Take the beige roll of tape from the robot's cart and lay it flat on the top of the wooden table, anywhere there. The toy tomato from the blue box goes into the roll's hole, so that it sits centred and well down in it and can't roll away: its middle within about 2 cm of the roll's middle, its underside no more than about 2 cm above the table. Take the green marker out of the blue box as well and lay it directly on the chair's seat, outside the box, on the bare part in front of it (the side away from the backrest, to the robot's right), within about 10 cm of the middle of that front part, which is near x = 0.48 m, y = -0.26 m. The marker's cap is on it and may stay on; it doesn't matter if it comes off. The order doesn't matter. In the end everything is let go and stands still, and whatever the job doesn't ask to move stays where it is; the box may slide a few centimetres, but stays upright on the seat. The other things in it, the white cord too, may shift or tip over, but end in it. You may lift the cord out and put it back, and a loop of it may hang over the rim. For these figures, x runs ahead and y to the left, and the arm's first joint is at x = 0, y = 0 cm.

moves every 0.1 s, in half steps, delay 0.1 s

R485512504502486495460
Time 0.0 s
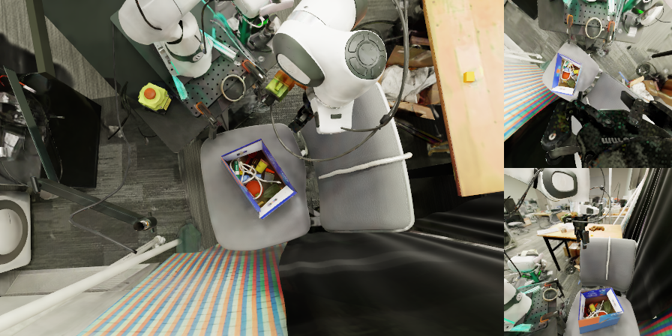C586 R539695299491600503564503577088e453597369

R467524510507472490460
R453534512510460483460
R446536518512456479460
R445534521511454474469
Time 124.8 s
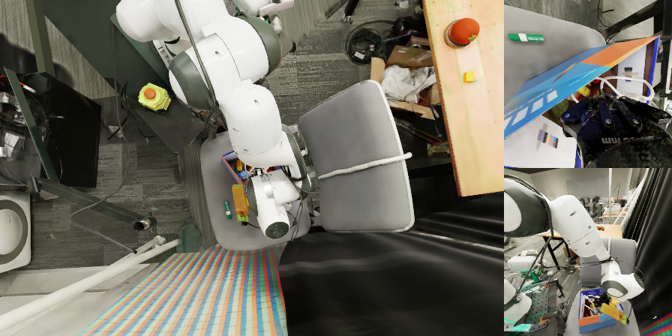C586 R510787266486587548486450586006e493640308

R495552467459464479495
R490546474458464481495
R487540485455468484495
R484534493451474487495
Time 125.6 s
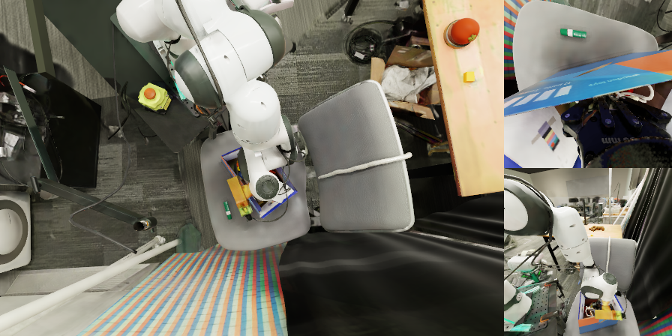C586 R510801258493600507464491593006e495639310

R480524515477496516495
R480522506482498516495
R480522500482498516495
R479522497485498515495
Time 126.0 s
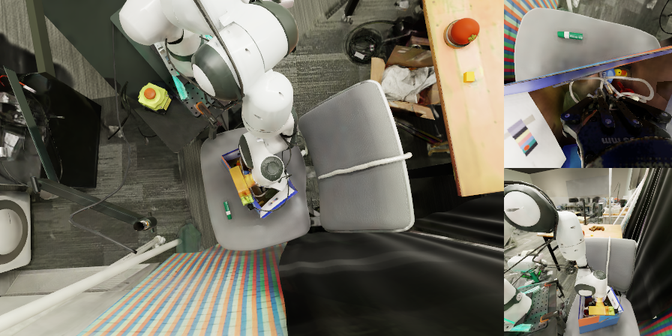C586 R509805263487599497463498593006e503641315

R479522497485498515495
R480522496485498515495
R484518491486496511495
R488512488488496508495
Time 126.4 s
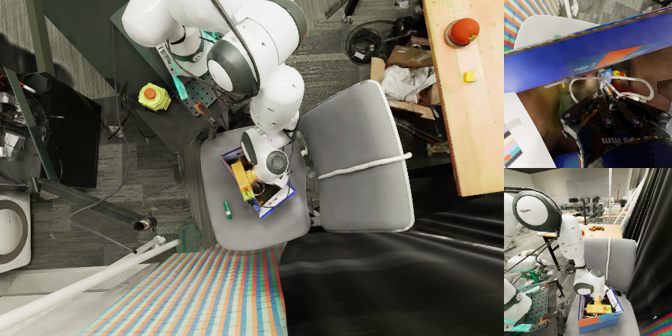C586 R507807265482598494465499594006e508644319

R489508484489494506495
R488504482491494505495
R489502480492494503495
R490502483492494503495
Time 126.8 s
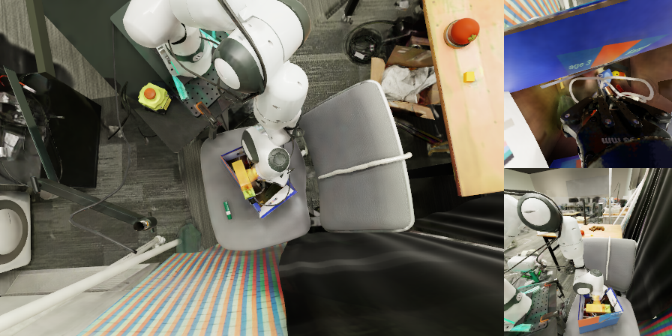C586 R507808265480598492465500594006e511646321

R493504486494496504495
R496504494497496503495
R499504497
hold
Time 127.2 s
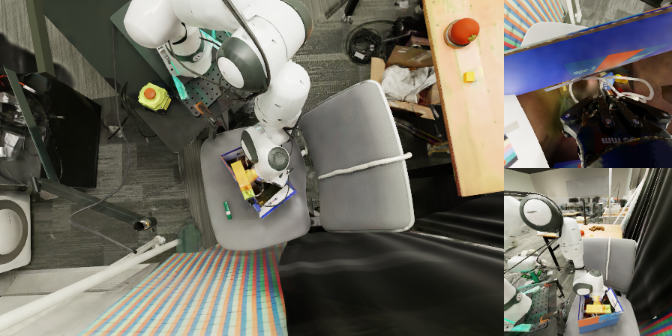C586 R505808263479597489464503593006e512647322

hold
hold
R501498498500500500521
R500498500500500500521
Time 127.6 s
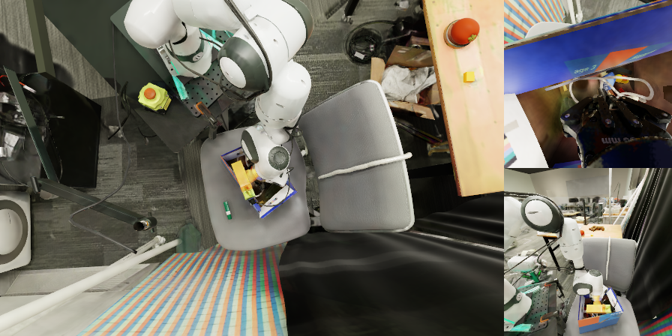C586 R506809263478597488463503593006e513648322

R499500502500500500520
R501500503500498500510
hold
hold
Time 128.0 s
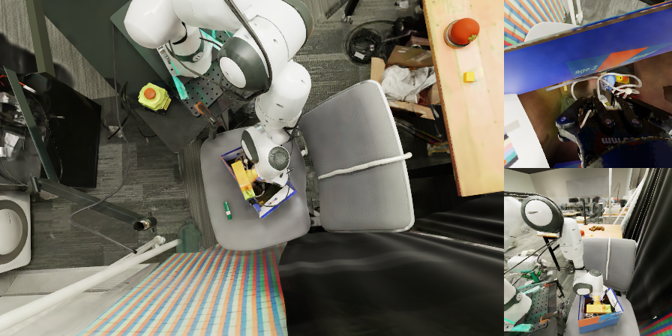C586 R506809263478597488463503593027e513648322

hold
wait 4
R504474506505496494500
R509448510509492489500
R518410514514490482500
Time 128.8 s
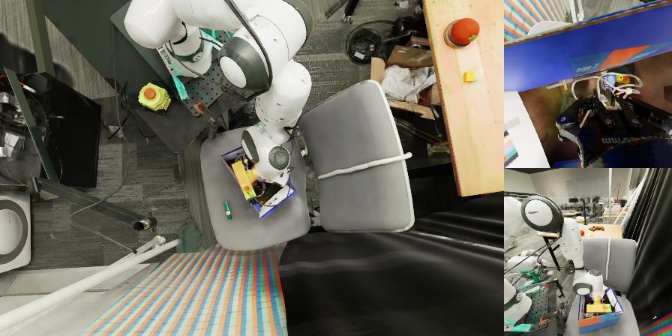C586 R506808263479597488461503592027e512646322

R526374520516490474500
R525346522517492472500
R518330528517494477500
R509322530514496484500
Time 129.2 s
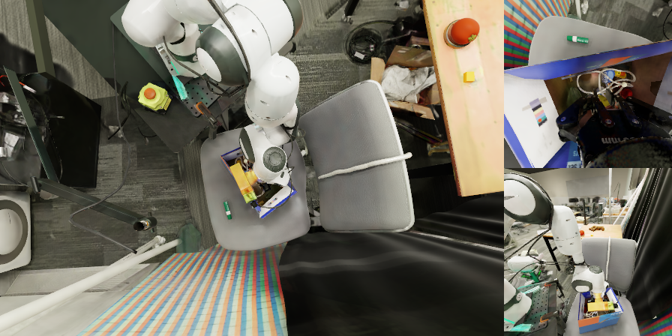C586 R509798262488599490458504591027e504637320

R503324532511496490500
R498328534509496495500
R490332533507498499500
R488334532506502501500
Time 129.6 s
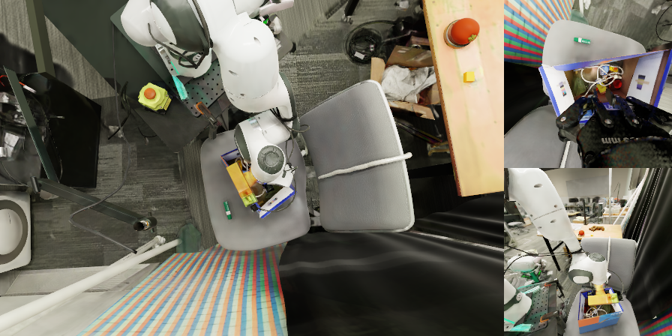C586 R512772262495600493456504589027e489617330

R487336529506504501500
R485380528506504501500
R484424526504504502500
R481464522
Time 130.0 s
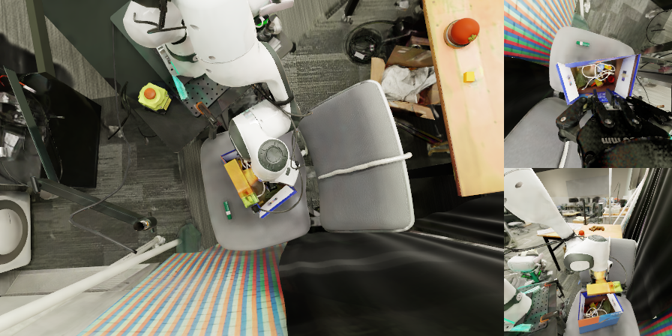C586 R513752263497600495455503589027e477606340

R481488518502504505500
R483496514502504505500
R485494509502504505500
R489492506
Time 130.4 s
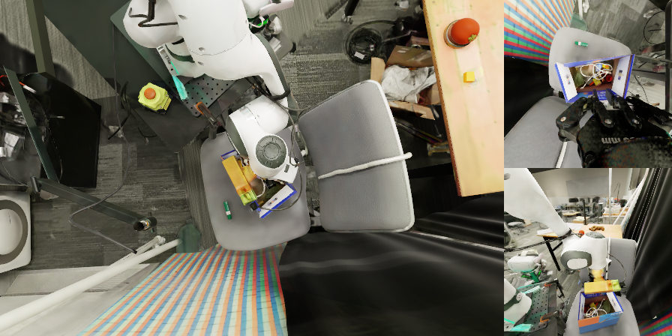C586 R512750265497600495455503589027e474604342

R494490504
R497490501
R499492502
hold
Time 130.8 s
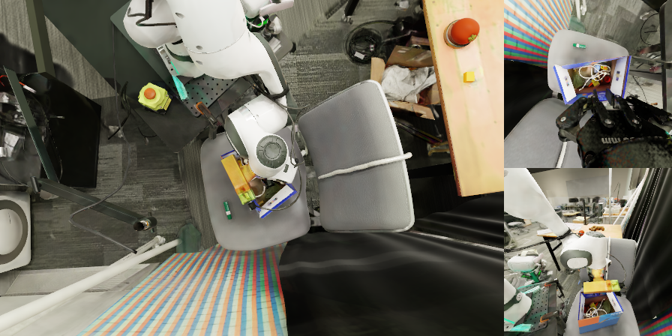C586 R511749266495600496457501590027e473604343

hold
hold
hold
hold
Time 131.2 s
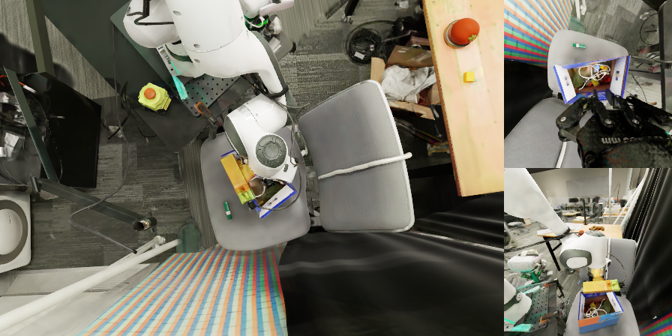C586 R511748266495600496457501590027e472603343

hold
hold
hold
hold
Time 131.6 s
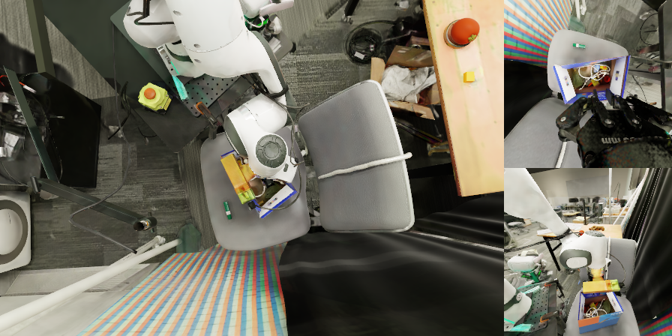C586 R510748266495600496457501590027e472603343

hold
hold
hold
hold
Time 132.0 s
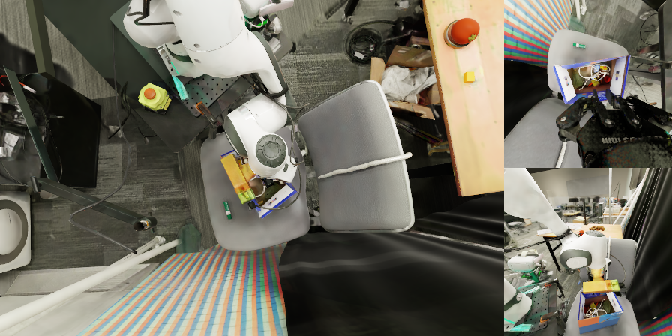C586 R510748266495600496457501590027e472603343

hold
hold
hold
hold
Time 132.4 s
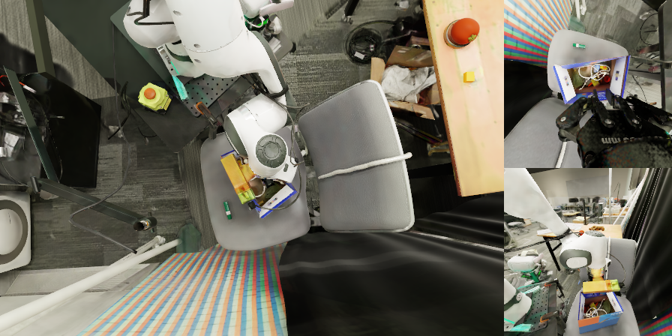C586 R510748266495600496457501590027e472603343

done
